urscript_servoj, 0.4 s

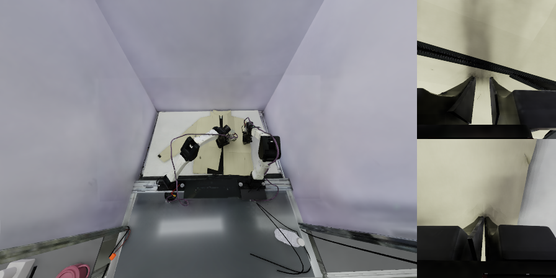R joints -1 106 67 -35 1 6, 355 -310 25, 27 -2 -96, -13 -99 -1, 0. L joints -50 139 120 -55 8 24, 324 -89 34, 8 -30 -95, -97 -26 0, 22. Camera -153 16 959, 51 0 -86, -1 -100 -1
servoj([-0.0246, 1.8557, 1.1667, -0.6085, 0.0159, 0.1087]) # right
rq_move(255) # right
servoj([-0.8691, 2.4254, 2.1010, -0.9589, 0.1345, 0.4222]) # left
rq_move(189) # left

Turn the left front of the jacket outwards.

servoj([-0.0239, 1.8719, 1.1614, -0.6128, 0.0334, 0.1047]) # right
servoj([-0.8548, 2.4442, 2.0970, -0.9704, 0.1415, 0.4417]) # left
rq_move(190) # left
